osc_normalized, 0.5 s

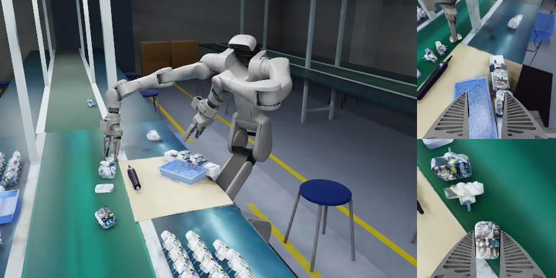R 260 -578 40, 23 6 -97, 35 -94 2, 51. L 71 -150 197, 0 -57 -82, -100 8 -6, 75. Base. Camera 1379 1071 840, -72 -61 -34, -65 76 0

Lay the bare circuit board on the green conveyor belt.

[0.153, -0.035, -0.113, 0.070, -0.052, -0.075, 0.21, 0.000, 0.000, 0.000, 0.000, 0.000, 0.000, -0.26, 0.000, 0.000, 0.000]
